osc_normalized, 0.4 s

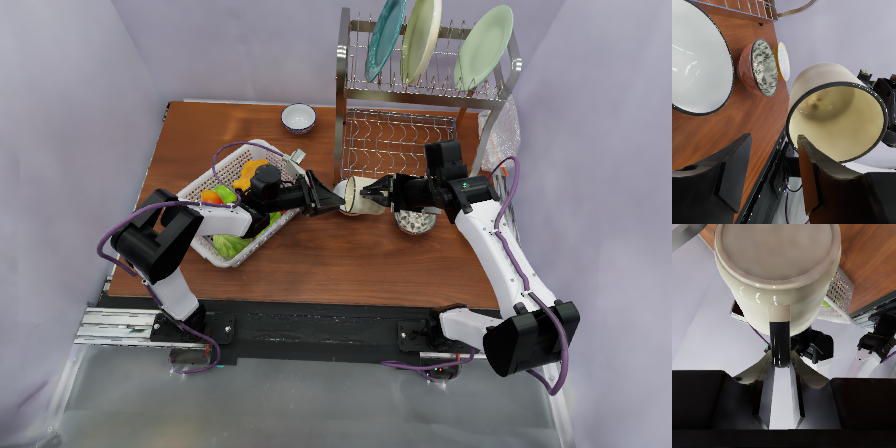R 265 -113 256, 36 61 -71, -90 4 -43, 14. L 302 -39 150, 39 -90 -20, -22 -30 93, 42. Camera -158 -35 916, 46 0 -89, 3 -100 2

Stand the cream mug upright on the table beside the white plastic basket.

[0.000, 0.000, 0.000, 0.000, 0.000, 0.000, 0.99, 0.008, -0.080, -0.022, 0.003, -0.002, -0.001, 0.28]
